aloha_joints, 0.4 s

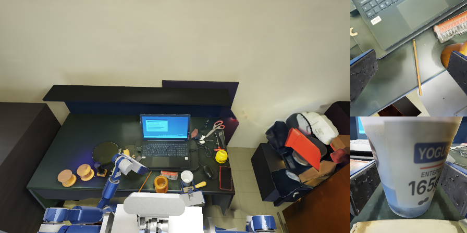R joints -82 78 11 -79 -84 64 110, 423 -125 38, 97 20 -10, 21 -98 1, 66. L joints -105 -105 127 -117 5 114 -4, 450 170 161, 34 -23 -91, -53 -85 2, 85. Camera -116 -52 1245, 68 2 -73, 3 -100 1
[-1.834, -1.833, 2.214, -2.048, 0.088, 1.990, -0.072, 0.99, -1.437, 1.353, 0.185, -1.382, -1.460, 1.109, 1.926, 0.77]

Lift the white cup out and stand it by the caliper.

[-1.736, -1.941, 2.471, -1.957, 0.219, 1.809, -0.147, 1.00, -1.436, 1.359, 0.186, -1.377, -1.459, 1.110, 1.926, 0.65]
